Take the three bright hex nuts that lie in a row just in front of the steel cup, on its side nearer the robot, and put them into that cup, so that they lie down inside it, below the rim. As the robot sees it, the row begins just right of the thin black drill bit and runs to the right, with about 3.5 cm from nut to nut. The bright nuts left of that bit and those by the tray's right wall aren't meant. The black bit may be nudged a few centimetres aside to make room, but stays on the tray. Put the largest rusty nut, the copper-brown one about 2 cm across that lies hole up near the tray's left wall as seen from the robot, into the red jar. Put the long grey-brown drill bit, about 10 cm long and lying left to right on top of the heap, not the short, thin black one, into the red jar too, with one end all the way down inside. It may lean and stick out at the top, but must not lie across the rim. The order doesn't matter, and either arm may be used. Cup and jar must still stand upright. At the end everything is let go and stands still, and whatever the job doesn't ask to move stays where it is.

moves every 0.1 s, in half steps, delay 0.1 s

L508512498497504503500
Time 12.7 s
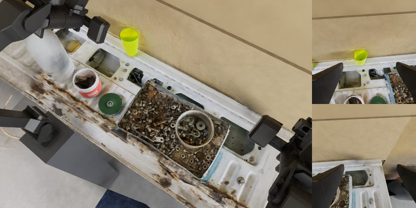C566 R581633291547562563580501440086 L456635383545565561580502439086

L533548496491516515500
L563594484486530531500
L585638465481546544500
L594672441478556552500
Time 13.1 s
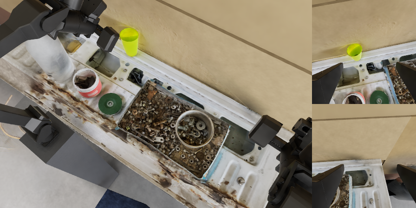C566 R581633291547562563580501440086 L464648381543576549569507428086

L587692416474566558500
L569698396475570560500
L542690381477572559500
L516672381479568554500
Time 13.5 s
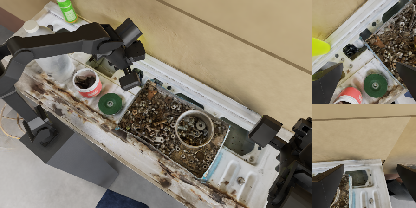C566 R581633291547562563580501440086 L479686363523596517525511404086

L497642393481560546500
L486604416485546535500
L487560449492528521500
L496522482497510508500
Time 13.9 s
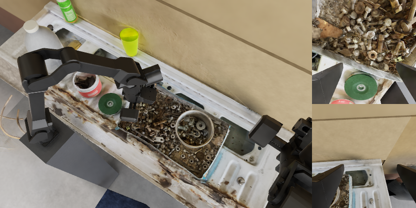C566 R581633291547562563580501440086 L478711343497600501485500401086

L499504498
hold
hold
hold
L505510502499496494460
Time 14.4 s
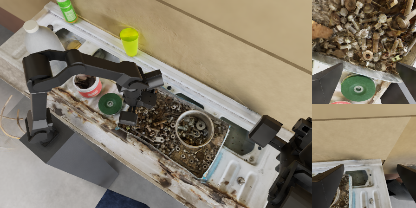C566 R581633291547562563580501440086 L477713342495600500482499402086

L507522501499494487460
L504528500498496492460
L502528499499498498478
L504524500
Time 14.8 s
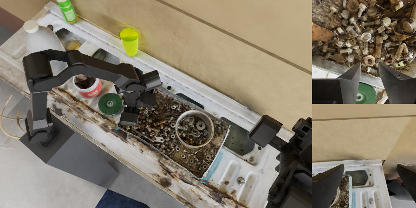C566 R581633291547562563580501440086 L478717342500600499485499401028

L500524500
L500518500
L500512500
L502510499
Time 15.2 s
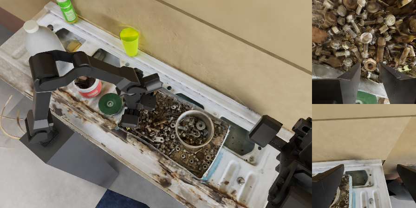C566 R581633291547562563580501440086 L478721342500600499485499401029

L500508500500500500471
L498506501500500500471
L499504498500500500482
L497504497501500502483
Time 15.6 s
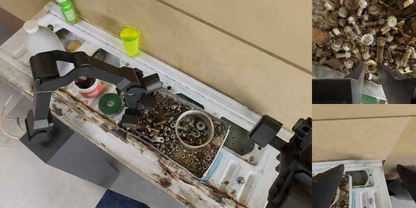C566 R581633291547562563580501440086 L479721342501600500485500401017

L497504497501500502483
L497504499498500501483
L497492499
L497480499
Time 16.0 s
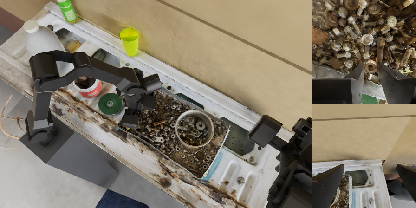C566 R581633291547562563580501440086 L479721342501600500485500401017

L498474501
L500470500
L500470500
L500470500
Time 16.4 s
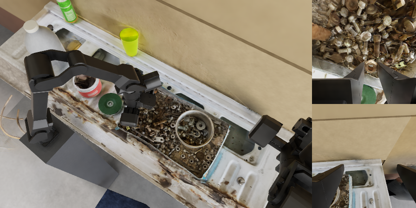C566 R581633291547562563580501440086 L478717342500600499485499401017

L501480502
L503494501
hold
hold
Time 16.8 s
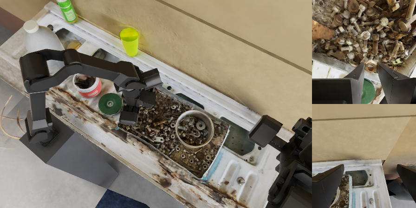C566 R581633291547562563580501440086 L478714342500600499485499401017

hold
L498498505
L487492519502502499490
L471488538503506501490
L454484554501508502490
L441480562500508500490
L428476568500510500490
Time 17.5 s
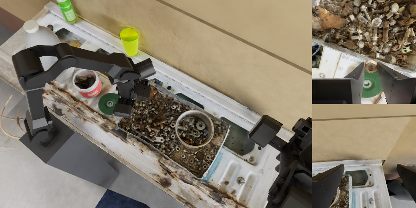C566 R581633291547562563580501440086 L472711350500600499482499402017

L416476567501512502490
L408476564499512503490
L401476558500512500490
L399476549500512500490
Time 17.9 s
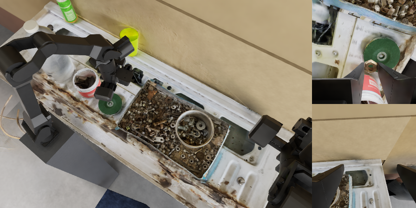C566 R581633291547562563580501440086 L455706363500600498474498403017

L403478538500512500490
L410480528500512500490
L420484517500510500490
L433486511500508500490
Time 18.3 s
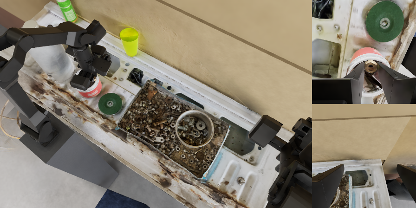C566 R581633291547562563580501440086 L437701370501600498467498406017

L450490505500508500490
L470494503
L488500499
hold
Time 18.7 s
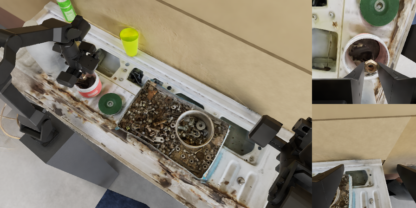C566 R581633291547562563580501440086 L428700371501600498462498407017

hold
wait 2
L501512502
L504542505
L505574506
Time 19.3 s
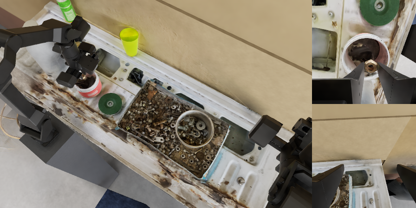C566 R581633291547562563580501440086 L428702372501600497462498407017

L503590505
L501584502
L499558498
L499524498
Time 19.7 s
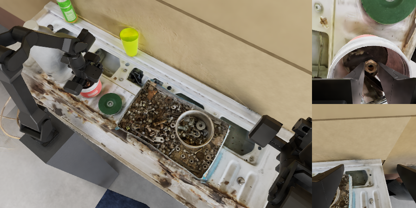C566 R581633291547562563580501440086 L428717372501600498462498407017

L500506500
hold
hold
hold
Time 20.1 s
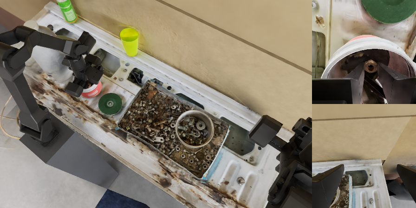C566 R581633291547562563580501440086 L428719372501600497462498407017

L500500500500500500514
L500500500500500500510
L500500500500500500510
hold
hold
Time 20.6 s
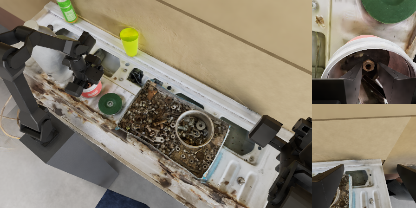C566 R581633291547562563580501440086 L428719372501600497462498407025

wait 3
L500488500
L500476500
L501468502
L499468503
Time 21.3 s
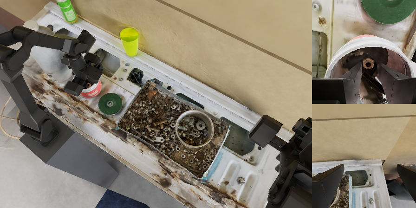C566 R581633291547562563580501440086 L428716372501600497462498407025

L499470503
L500470500
L500470500
L498470501
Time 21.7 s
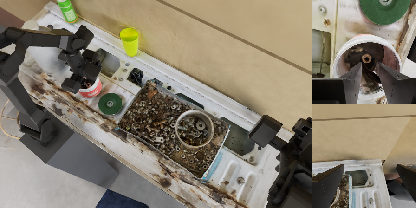C566 R581633291547562563580501440086 L428711371501600497463498407025

L499468503
L499470503
L500470500
L501470502
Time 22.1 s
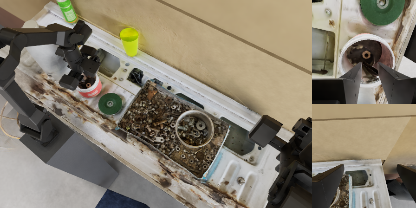C566 R581633291547562563580501440086 L428705372501600497463498407025

L501480502
L501492502
hold
hold
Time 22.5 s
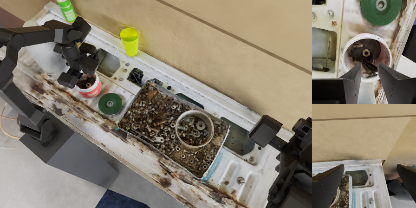C566 R581633291547562563580501440086 L428702372501600497463498407025

L508500498
L536506492498502496500
L571512478496504491500
L603520461493506485500
L623524441488508483500
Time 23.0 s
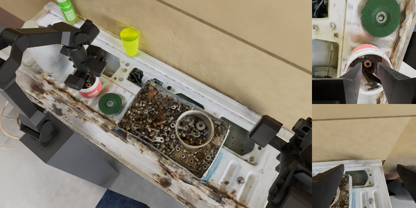C566 R581633291547562563580501440086 L438703369505600496461498408025

L632526419484508483500
L633526397480508485500
L623526380478510486500
L605526370476510491500
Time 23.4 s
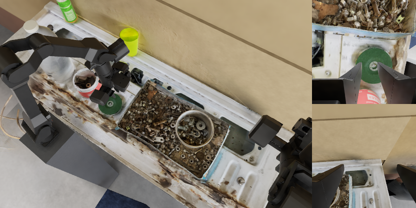C566 R581633291547562563580501440086 L463709352514598484455492411025

L583524369476510496500
L562518381479508498500
L541512406484508499500
L522508443491504500500
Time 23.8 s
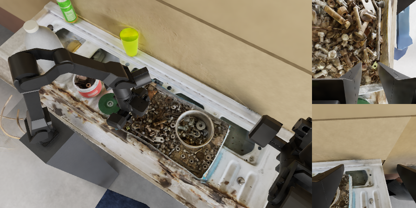C566 R581633291547562563580501440086 L479713328516594470449481416025

L508504479
L502502495
hold
hold
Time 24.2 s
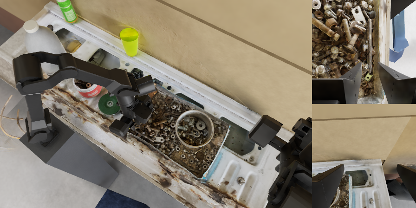C566 R581633291547562563580501440086 L481714323516593467448479417025

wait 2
L501510497498500501493
L504518494498500501493
L505524491498500501495
L505524491498500501506
L505524491
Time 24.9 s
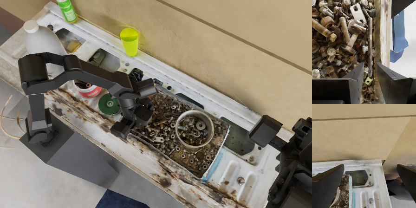C566 R581633291547562563580501440086 L481718322515593466449478417019

L507522490
L504514494
L501506497500500500480
L500502500500500500481
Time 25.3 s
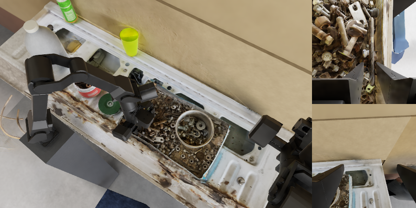C566 R581633291547562563580501440086 L482721320515593466449478417014

L497502499500500500492
L500500500500500500492
L500500500501500502492
L500490500
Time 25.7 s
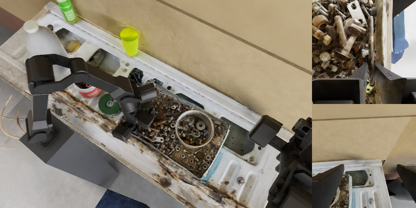C566 R581633291547562563580501440086 L482721320515593465448478417008

L500480500
L500474500
L502474499
L500474500
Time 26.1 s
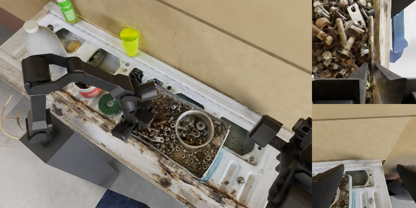C566 R581633291547562563580501440086 L482718320514593466449478417008

L501472502
L501472502
L502472499
L500484500
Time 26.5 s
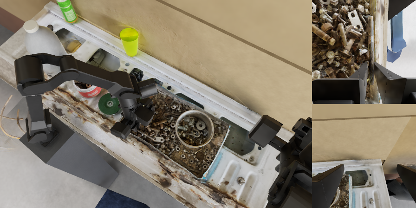C566 R581633291547562563580501440086 L482713320514593466449478417008

L502494499
hold
hold
L496498511501496502492
L482498541507486510492
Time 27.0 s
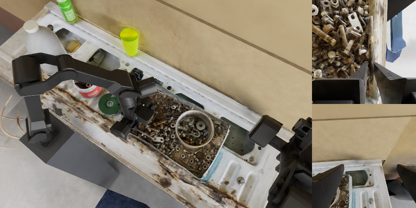C566 R581633291547562563580501440086 L482712320514593466449478417008

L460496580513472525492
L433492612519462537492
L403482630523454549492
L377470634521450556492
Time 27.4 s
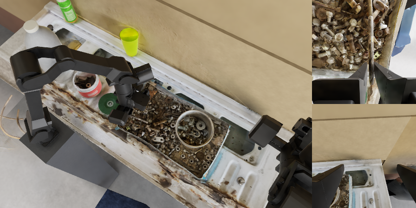C566 R581633291547562563580501440086 L472710337502597477471479407008

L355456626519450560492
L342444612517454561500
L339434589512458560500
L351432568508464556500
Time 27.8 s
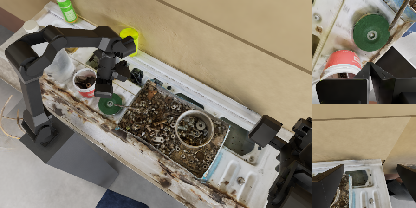C566 R581633291547562563580501440086 L443700361468594485510487401000

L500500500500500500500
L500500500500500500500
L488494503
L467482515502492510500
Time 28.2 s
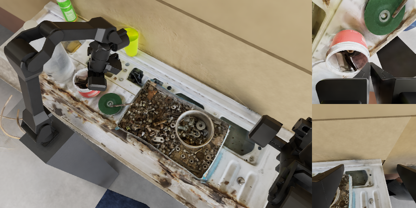C566 R581633291547562563580501440086 L434696365459589483519490402000

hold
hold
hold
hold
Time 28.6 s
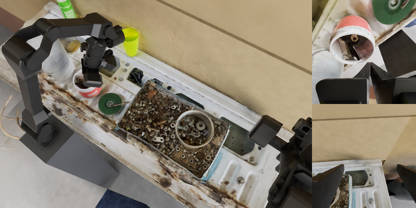C566 R581633291547562563580501440086 L432695366457589483521492403000

hold
L502502499
L507510497503500497500
L515520493509498491500
L524528489511498486500
L532534488513496481500
L536538483515496475500
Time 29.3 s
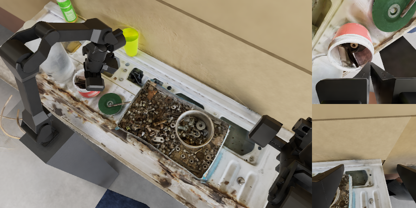C566 R581633291547562563580501440086 L435699365463592488521496402000

L539542480516498473500
L543542478517498470500
L545538477516498468500
L543534474515498467500
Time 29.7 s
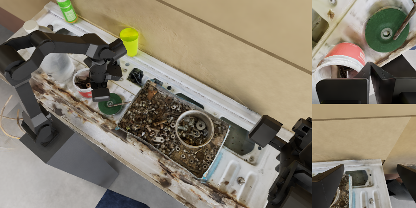C566 R581633291547562563580501440086 L443708360480598499523503403000

L541530470513500466500
L539526469511500466500
L534520469509500467500
L531516471508500470500
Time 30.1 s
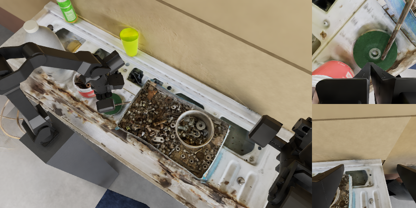C566 R581633291547562563580501440086 L450713355503600508525507403000

L526512475508500474500
L520508477505502478500
L514504483503502483500
L508502490500502491500
